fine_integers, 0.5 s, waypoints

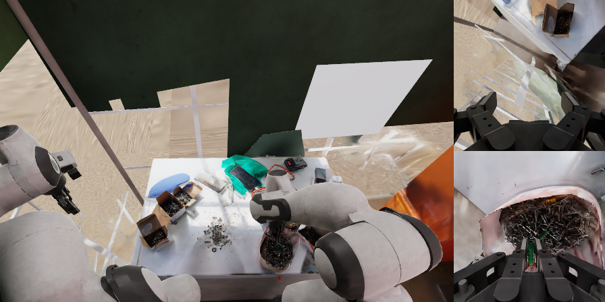R 256 -179 100, -44 -7 -90, 65 -72 -26, 9. L 300 549 388, 0 0 -100, -77 -64 0, 85. Camera -90 60 1120, 63 -3 -77, -3 -100 2
25600,-17853,9969,-27382,-11362,6757,908,29978,54884,38828,28394,-13371,-23,8491

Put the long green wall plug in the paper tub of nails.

25553,-18034,10000,-27402,-11323,6734,34,29971,54874,38843,28391,-13372,-22,8491
